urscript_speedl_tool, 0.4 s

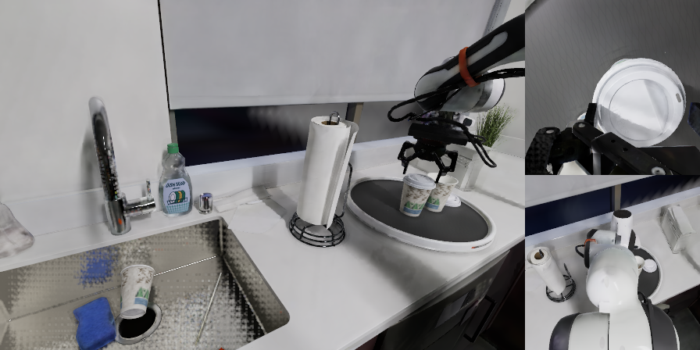R 508 306 725, -1 100 0, -79 -1 62, 83. Camera 450, 2 40 92, 100 -5 0

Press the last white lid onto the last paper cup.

speedl(in_tool([0.001, 0.000, 0.000, 0.00, 0.00, 0.00]), a=5)
rq_move(0)
